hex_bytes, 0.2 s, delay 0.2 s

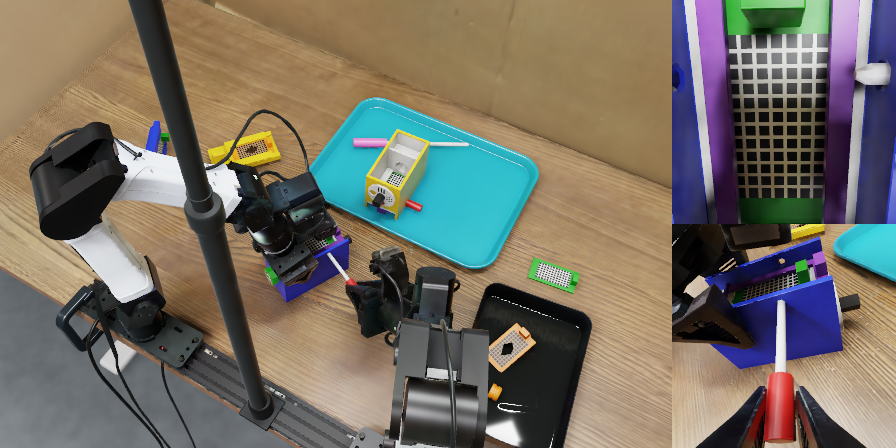R 25 981 536, -61 43 67, 79 34 50, 15. L -83 1007 605, 20 97 14, 55 1 -84, 71. Camera 1067, -1 83 56, 100 1 0

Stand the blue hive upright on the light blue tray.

8247FD836800800800FFF800800800800800800AA6
